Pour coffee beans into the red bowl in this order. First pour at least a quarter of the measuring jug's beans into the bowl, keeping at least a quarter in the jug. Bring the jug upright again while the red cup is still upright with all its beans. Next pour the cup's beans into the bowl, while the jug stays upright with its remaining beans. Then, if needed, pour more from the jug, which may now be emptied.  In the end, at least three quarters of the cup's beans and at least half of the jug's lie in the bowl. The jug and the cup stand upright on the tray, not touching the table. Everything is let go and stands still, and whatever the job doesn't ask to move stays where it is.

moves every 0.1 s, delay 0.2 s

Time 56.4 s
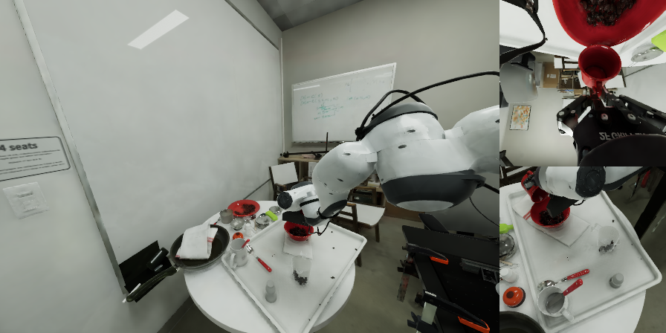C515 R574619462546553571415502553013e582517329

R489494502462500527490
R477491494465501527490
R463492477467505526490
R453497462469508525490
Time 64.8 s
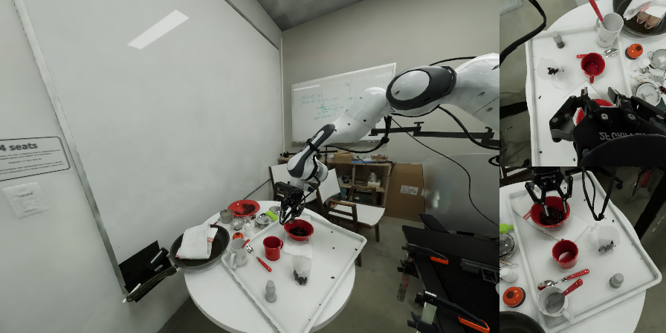C515 R540622424463590477448500585048e623487371

done
